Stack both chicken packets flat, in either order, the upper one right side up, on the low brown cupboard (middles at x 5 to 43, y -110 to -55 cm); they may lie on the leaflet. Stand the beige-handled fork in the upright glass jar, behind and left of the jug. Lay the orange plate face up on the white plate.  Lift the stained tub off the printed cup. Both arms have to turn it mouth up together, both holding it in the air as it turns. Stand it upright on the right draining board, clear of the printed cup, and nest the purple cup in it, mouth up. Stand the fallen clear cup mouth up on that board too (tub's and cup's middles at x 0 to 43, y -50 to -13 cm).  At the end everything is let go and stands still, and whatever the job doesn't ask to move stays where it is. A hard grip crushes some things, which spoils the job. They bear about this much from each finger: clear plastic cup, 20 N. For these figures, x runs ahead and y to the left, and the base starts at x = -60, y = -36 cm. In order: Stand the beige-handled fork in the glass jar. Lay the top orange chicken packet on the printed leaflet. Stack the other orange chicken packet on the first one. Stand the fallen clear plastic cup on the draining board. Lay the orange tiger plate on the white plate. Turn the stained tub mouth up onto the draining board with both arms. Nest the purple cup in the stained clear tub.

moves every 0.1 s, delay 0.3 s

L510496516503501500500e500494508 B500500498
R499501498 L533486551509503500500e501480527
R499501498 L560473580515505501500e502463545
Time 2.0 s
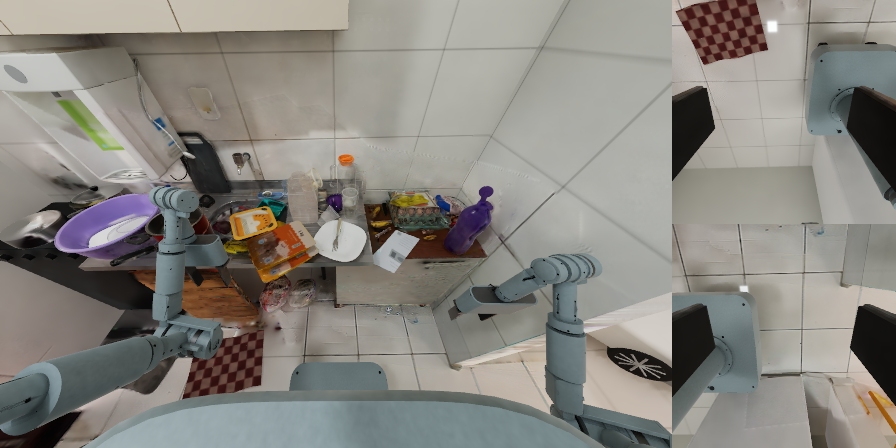C546 R603664303499600505600501498088e623647241 L396648325501598479600499499088e394633285 E500547

L575464584517504501500e503452551
L570465568514503500500e504452545
L545476540508502500500e502466528
L514490514e500486511
L500498502
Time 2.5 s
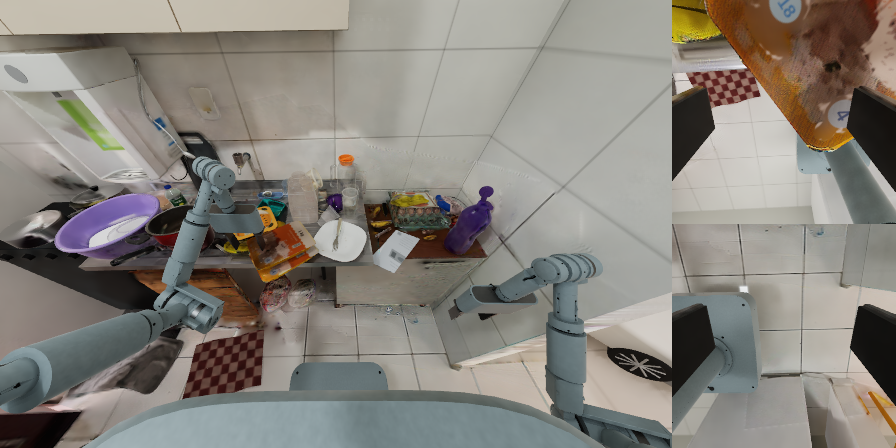C546 R603664303499600505600501498088e624647241 L420638355500600499600500495088e395621300 E500547

L498500500
L497500500
L497500500
L497500500
hold
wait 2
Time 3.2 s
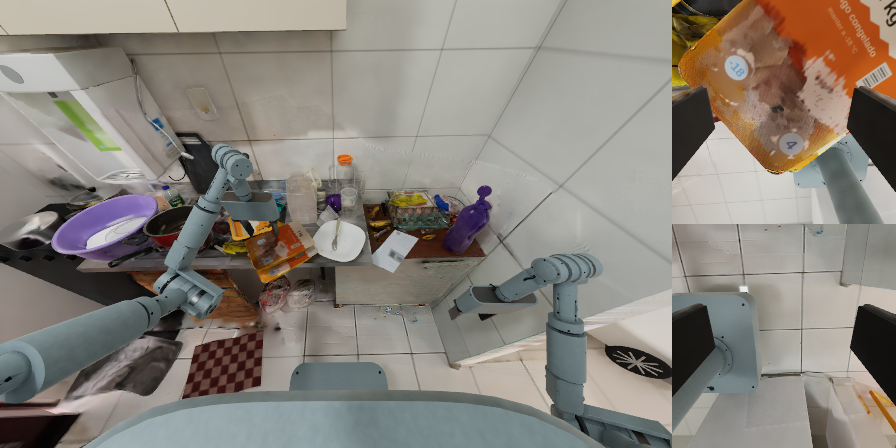C546 R603664303499600505600501498088e623647241 L432632365500600507600500493088e396612307 E500547

L513503503e505498502
L547508508501499500500e520492507
L583513510501498499500e537484512
L603516507502497500500e547477514
L601515501503496501500e549474512
L583512497504497501500e542477508
L549507497503498501500e527484504
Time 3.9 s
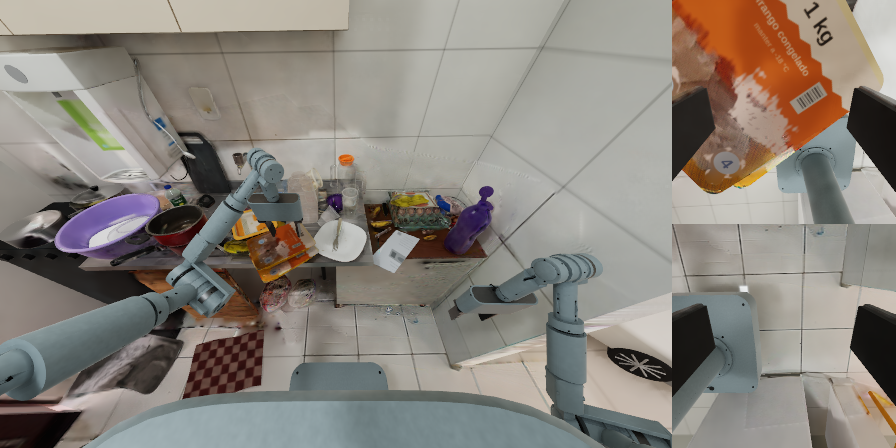C546 R603664303499600505600501498088e624647241 L457637369501600508600499497088e406608310 E500547

L518503498e511494501
L503500500
hold
hold
hold
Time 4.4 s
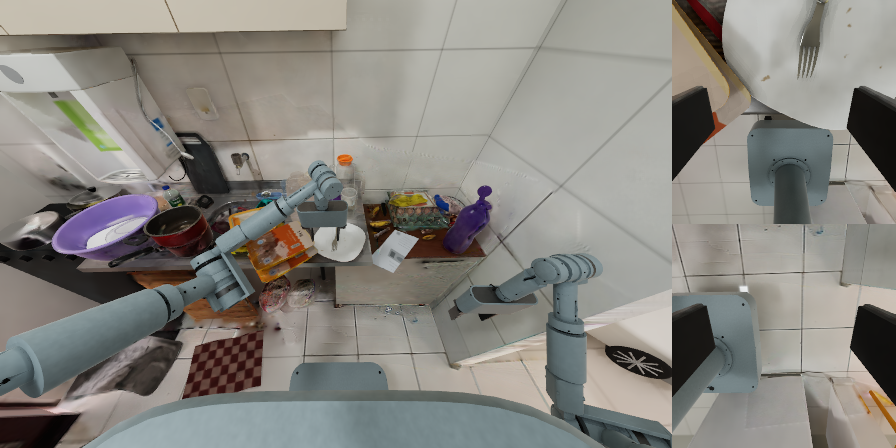C546 R603664303499600505600501498088e623647241 L487642368500599512600500500088e422599314 E500547

B504502497
B509504494
B513506491
B516508491
B517509489
B517509489
B517509489
B517508489
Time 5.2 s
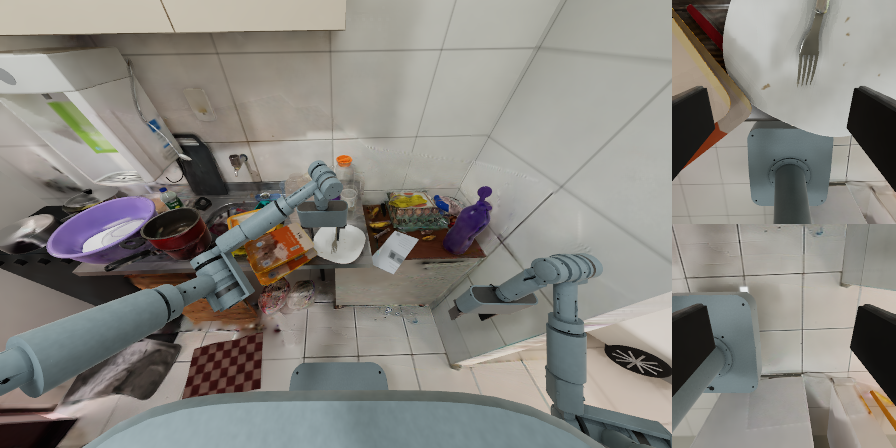C547 R604664302499600505600501498088e626646240 L489641366500599512600500501088e423599311 E500547

B516508489
B516508488
B516508488
B517509488
B517509489
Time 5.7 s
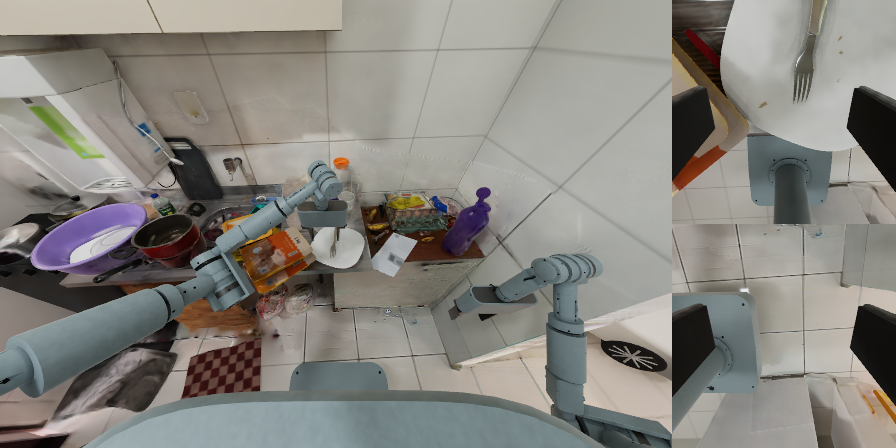C546 R607661303499600505600501498088e628644241 L491639367500599512600500501088e426596312 E500547

B517509489
B517509489
B517508488
B517508488
B517508488
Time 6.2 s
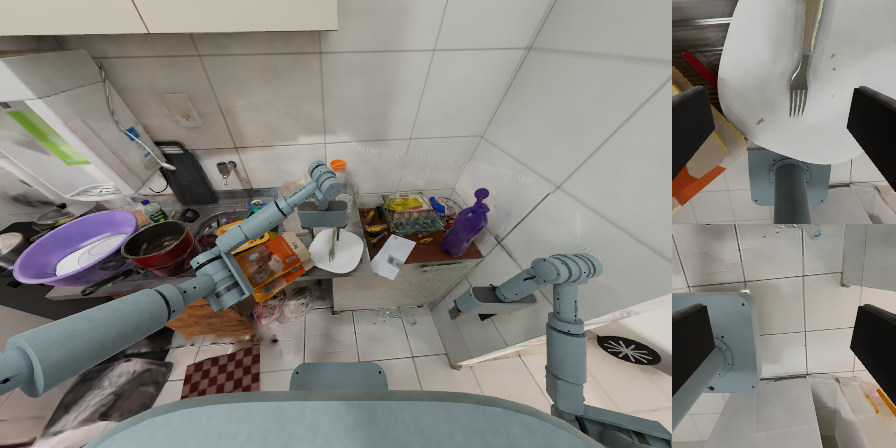C546 R606663302499600505600501497088e627645240 L492640368500599513600500500088e425598314 E500547

B516509488
B516509489
B516509489
B517508489
B517508489
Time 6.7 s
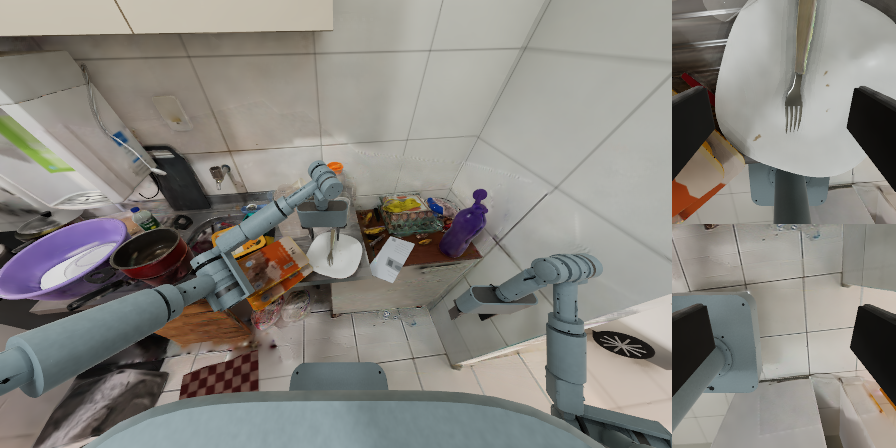C547 R599665302499600505600501499088e621648241 L483642366500599512600500501088e418600311 E500547

B517508489
B517509488
B516509488
B516509488
B516509488
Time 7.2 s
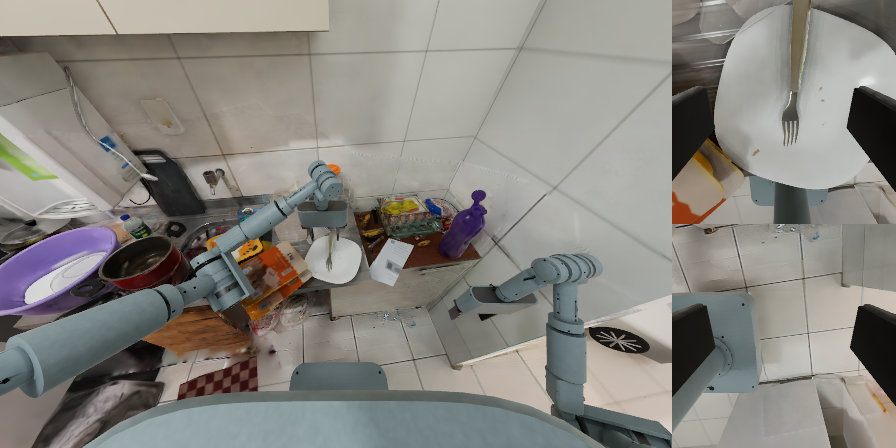C547 R603668299499600505600501497088e623651238 L488645365500599513600500500088e422603311 E500547

B517508489
B517508489
B517508489
B512507492
B508505495
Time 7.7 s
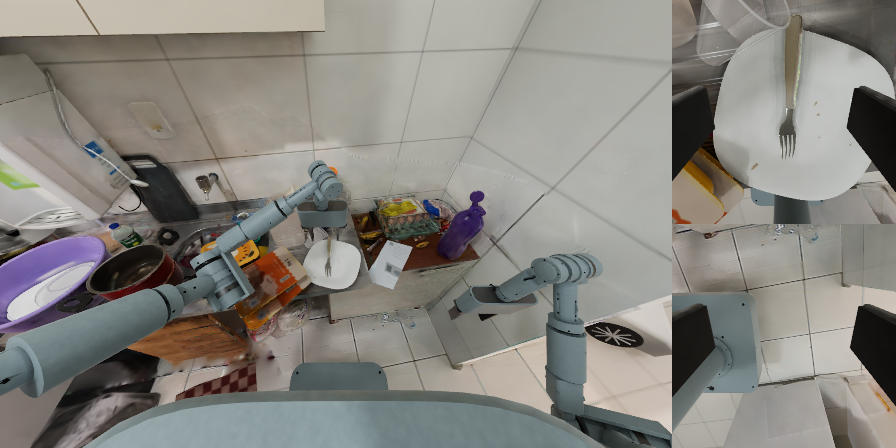C546 R607664300499600505600501498088e628647238 L491641364500599512600500501088e426599310 E500547

hold
hold
hold
hold
hold
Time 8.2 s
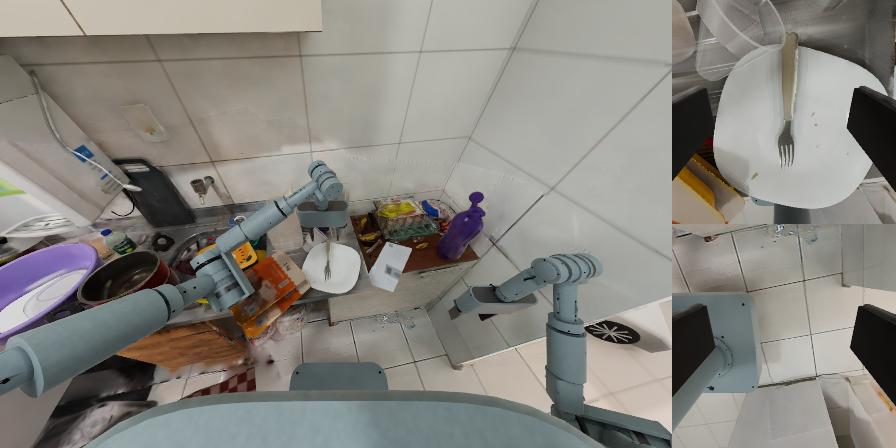C546 R604665302499600505600501499088e625647241 L489642366500599512600500501088e423600312 E500547

L500506501500500500495
L501512501500500500495
L501514501500500500489
L501514502500501500489
L501514502500501500489
L501514501500500500489
L501511501500500501489
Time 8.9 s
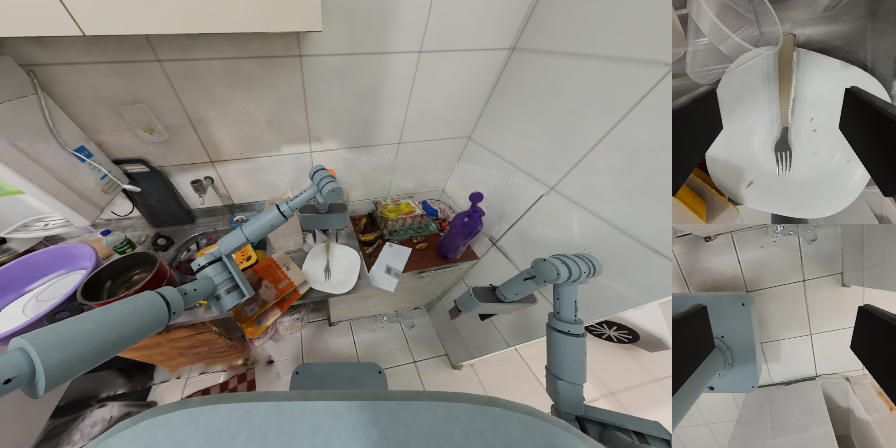C546 R604665302499600505600501499088e625647241 L489646367501599513600499502076e423601311 E500547

L501511501499500501489
L502513501500501500489
L501514501500501500489
L501514501500500500489
L501514501500500500489
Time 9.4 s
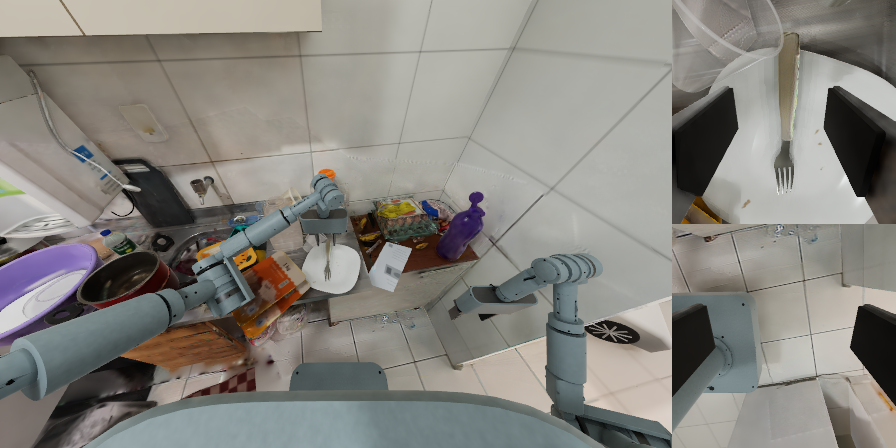C546 R604665302499600505600501499088e625647241 L489652368500599512600500502056e423603310 E500547

L500509500499500500490
L500508501500500500494
L501512502
L500513501
L500512501
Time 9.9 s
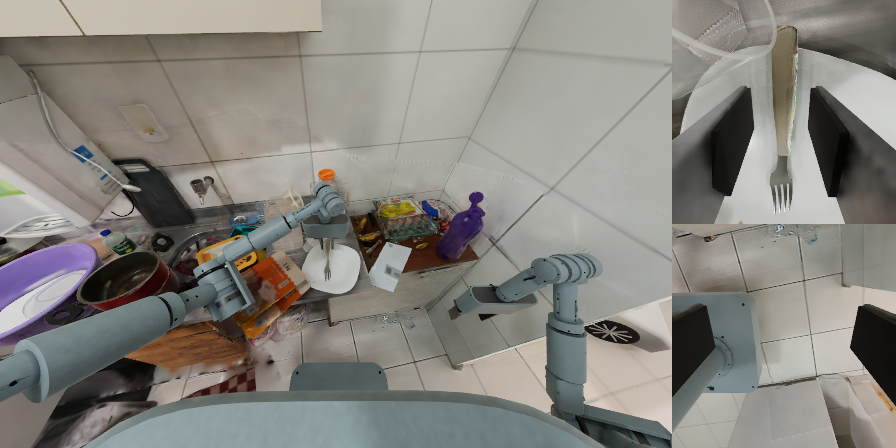C546 R604665302499600505600501499088e625647241 L490659369500599512600500501035e423605309 E500547

L500512501
L500508500
L500503500500501500495
L500501500500501500495
L499500500500500500489
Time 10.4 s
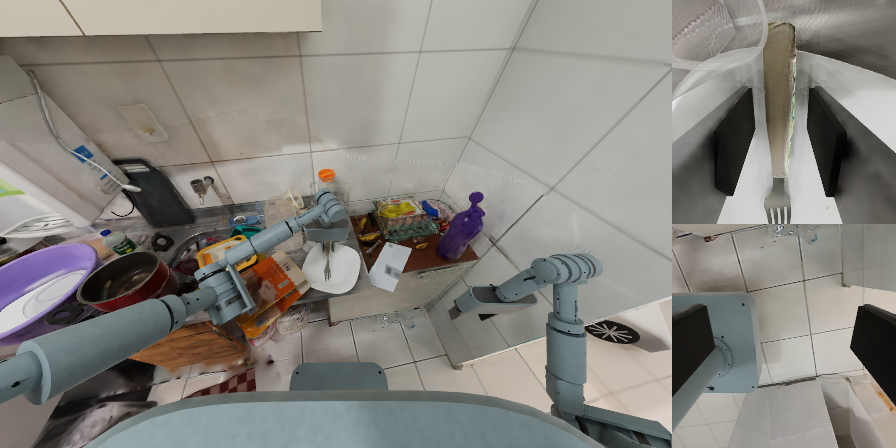C546 R604665302499600505600501499088e625647241 L491665370500599513600499501034e423607308 E500547

L500500500500500500489
L500500500500500500489
L500500500500500500489
L500500500500500500491
L500500500500500500495
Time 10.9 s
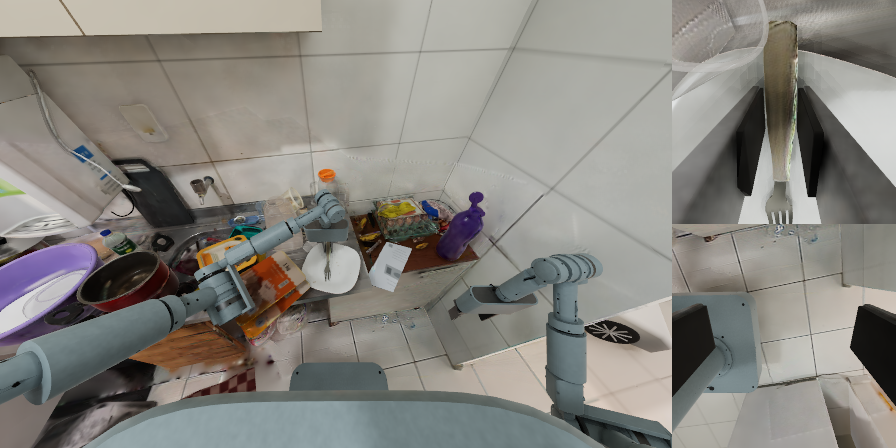C546 R604665302499600505600501499088e625647241 L490666370500599513600499501019e423607308 E500547

L500500500500500500495
L501494499500500500495
L502489497500500500505
L502487497
L502490497
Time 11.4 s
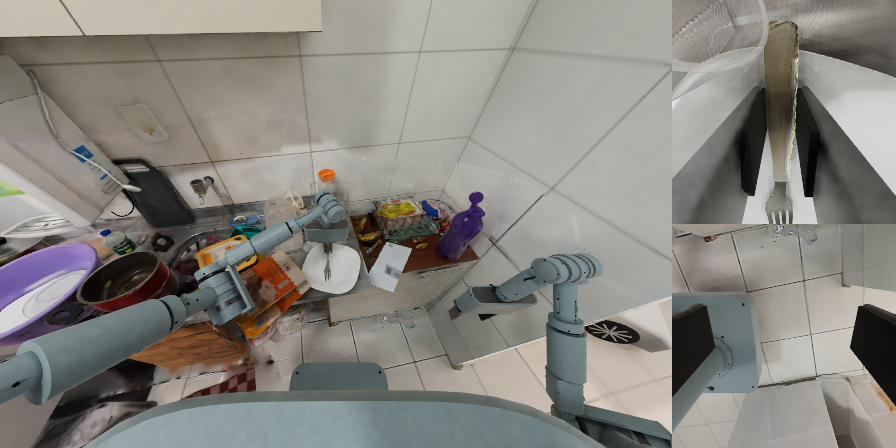C546 R604665302499600505600501499088e625647241 L490666370500599513600500501018e423607308 E500547

L502489497
L501487497
L502487497
L502490498
L501495499
